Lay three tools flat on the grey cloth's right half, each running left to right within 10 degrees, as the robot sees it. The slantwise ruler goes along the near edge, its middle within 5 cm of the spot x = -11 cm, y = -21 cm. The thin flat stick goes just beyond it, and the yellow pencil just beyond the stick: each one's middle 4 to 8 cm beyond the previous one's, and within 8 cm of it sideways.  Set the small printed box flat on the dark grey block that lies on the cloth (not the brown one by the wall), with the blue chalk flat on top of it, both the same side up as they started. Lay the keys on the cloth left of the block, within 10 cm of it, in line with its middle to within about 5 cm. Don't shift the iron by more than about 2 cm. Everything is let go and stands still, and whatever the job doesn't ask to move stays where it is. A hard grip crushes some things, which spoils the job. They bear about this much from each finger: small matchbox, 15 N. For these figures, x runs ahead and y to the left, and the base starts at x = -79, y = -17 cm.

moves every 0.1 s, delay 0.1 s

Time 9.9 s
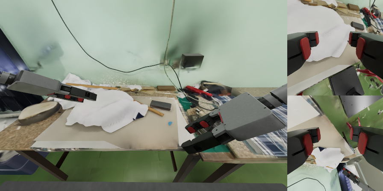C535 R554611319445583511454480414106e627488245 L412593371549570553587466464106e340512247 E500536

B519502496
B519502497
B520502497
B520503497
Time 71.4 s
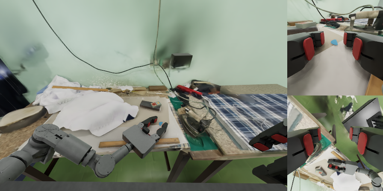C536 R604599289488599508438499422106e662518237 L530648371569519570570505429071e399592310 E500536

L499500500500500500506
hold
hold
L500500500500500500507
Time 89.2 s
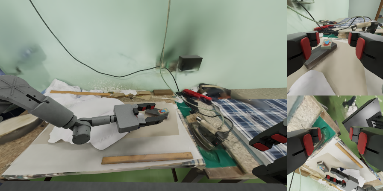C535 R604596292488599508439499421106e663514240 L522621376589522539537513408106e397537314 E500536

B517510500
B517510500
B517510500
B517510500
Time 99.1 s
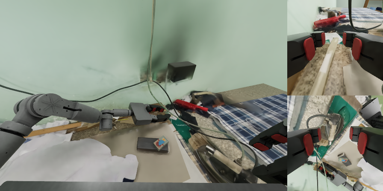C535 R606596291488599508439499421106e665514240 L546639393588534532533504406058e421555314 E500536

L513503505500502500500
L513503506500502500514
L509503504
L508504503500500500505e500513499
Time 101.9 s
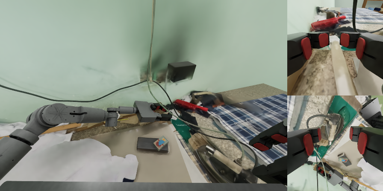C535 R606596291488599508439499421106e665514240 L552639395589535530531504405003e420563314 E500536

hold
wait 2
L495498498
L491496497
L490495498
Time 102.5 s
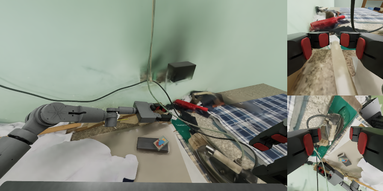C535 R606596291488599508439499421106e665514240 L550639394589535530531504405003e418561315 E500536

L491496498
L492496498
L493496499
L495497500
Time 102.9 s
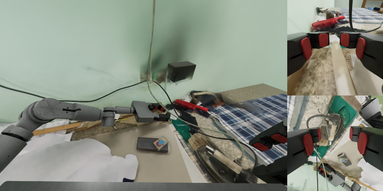C535 R606596291488599508439499421106e665514240 L547637393589535530531504405003e414558315 E500536

L495498499
L495498498
L495498498
L496498499
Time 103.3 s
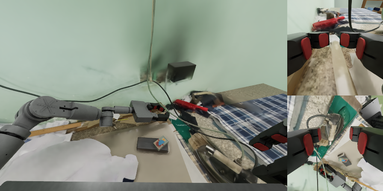C535 R606596291488599508439499421106e665514240 L545636392589535530531504405003e412556316 E500536

L496498499
L496498499
L497499499
L497499499
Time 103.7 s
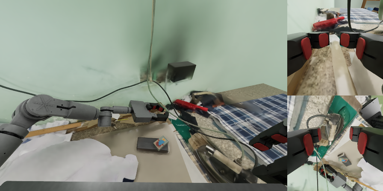C535 R606596291488599508439499421106e665514240 L544636392589535530531504405003e410555316 E500536

L497499499
L497499500
L498499500
L498499500
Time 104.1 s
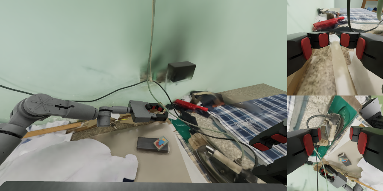C535 R606596291488599508439499421106e665514240 L543635392589535530531504405003e409554316 E500536

L498499499
L498499499
L498499500
L498499500
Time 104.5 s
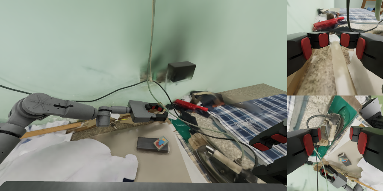C535 R606596291488599508439499421106e665514240 L542635391589535530531504405003e408554316 E500536

L498498499
L498499499
L498499500
hold
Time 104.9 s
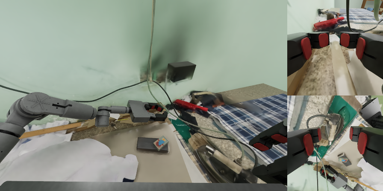C535 R606596292488599508439499421106e665514240 L541635391589535530531504405003e407553316 E500536

hold
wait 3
L496499502498498500498e495497500
L486495506494494498498e485493500
L474491510489490497498e473488500
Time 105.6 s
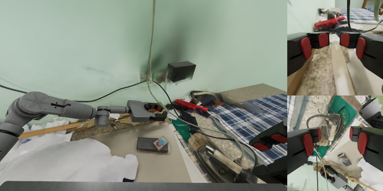C535 R606596291488599508439499421106e665514240 L539634392588535532534500406003e403551316 E500536

L466486507484488496498e462484497
L463481497481487494498e454482494
L466476483479489493498e448482489
L471470467479492493498e446482484
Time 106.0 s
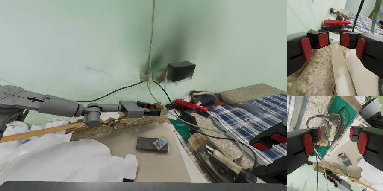C535 R606596292488599508439499421106e665514240 L524626390585538537548472417003e386545313 E500536

L477466455481495494498e447484480
L483465446483498495498e452487478
L487469447487501496498e460491479
L491477455491502497498e471495483
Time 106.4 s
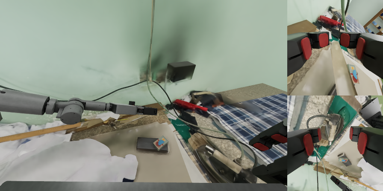C535 R606596292488599508439499421106e665515240 L517612368587540530548449428003e368539306 E500536

L494485472495501499498e483496489
L498494490e494499496
hold
hold
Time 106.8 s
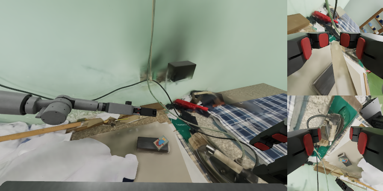C535 R606595292488599508439499421106e665514240 L516607361587540527547445430003e361537302 E500536

hold
hold
Le498507500 B496498504
Le497507500 B491497508
B487496511
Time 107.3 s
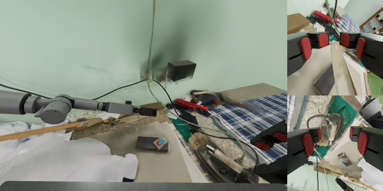C536 R605596288488599508438499421106e663515236 L515608357587541527546446430003e360538298 E500536

B483495512
B482494514
B481494515
B481495515
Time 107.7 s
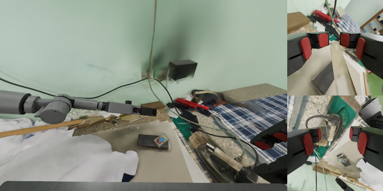C535 R605595290488599508439499421106e664515239 L514608359587541527547446430003e360538299 E500536

B481495516
B481495516
B481495516
B481495516
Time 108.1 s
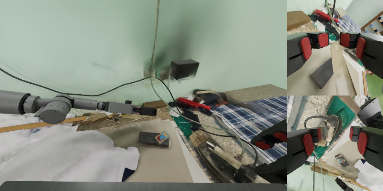C535 R603596287488599508439499421106e661516236 L512609356587541527547446430003e358539297 E500536

B481495516
B481495515
B481495515
B481495515
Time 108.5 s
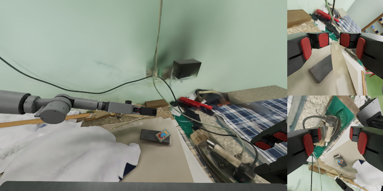C536 R605596289488599508439499421106e664516238 L515608357587541527547446430003e360539298 E500536

B481495516
B481495516
B481495516
B480495516
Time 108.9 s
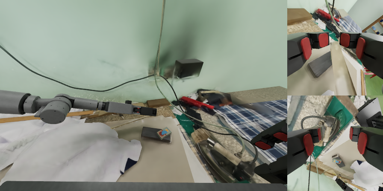C535 R608598288488599508440499420106e667518238 L516611356587541528548446431003e363541295 E500536

B480495516
B480494516
B481494516
B481494516
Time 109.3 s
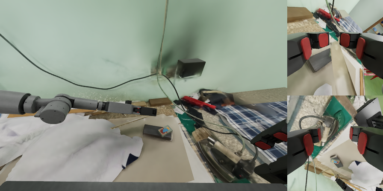C535 R604595289488599508439499421106e662515237 L514608358587541527547446430003e359538300 E500536

B481494515
B481494515
B481494516
B481494516
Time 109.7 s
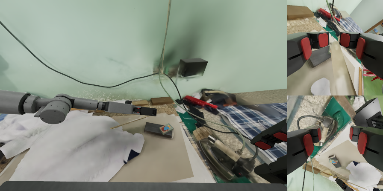C535 R603596291488599508439499421106e661516240 L512608360587541527547446430003e358539301 E500536

B481493516
B481493516
B481493515
B481494515
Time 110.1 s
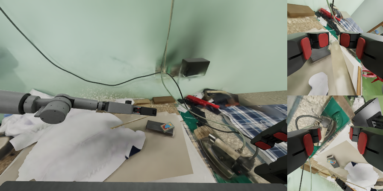C536 R603596288488599508439499421106e662516236 L513609357587541527547446430003e358540298 E500536

B481494516
B482494516
B482493516
B482493516
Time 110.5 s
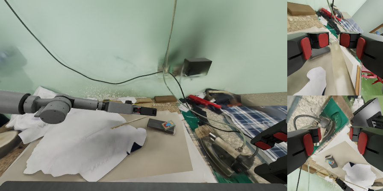C535 R604596287488599508439499421106e663516236 L513609355587541527547446431003e359539296 E500536

B481493516
B481494516
B481494516
B481494515
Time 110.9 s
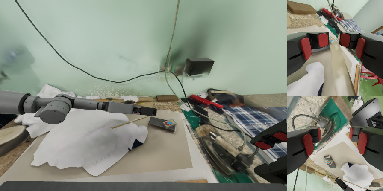C535 R601595291488599508439499421106e659515239 L510608359587541527547446430003e356538300 E500536

B481494515
B481494516
B481494516
B481493516
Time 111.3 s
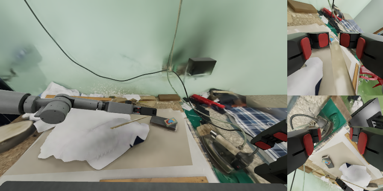C535 R606593290488599508439499420106e664513239 L515606359587541528547446431003e361536299 E500536

B486495512
B490496507
B495498504
hold
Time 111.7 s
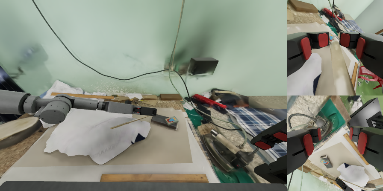C536 R607597289488599508439499421106e665517237 L517610358587541527547446430003e362540300 E500536

hold
hold
L506504498502502500498e502507503
L522511490508507501498e516506511
L541520478515514503498e536501519
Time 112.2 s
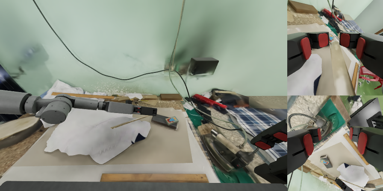C536 R607597289488599508439499421106e665517237 L520611358588540526544449426003e367541303 E500536

L557530460521520504498e553501524
L564535442525525502498e564503523
L563539426525528500498e569507519
L555538415524529499498e570509512
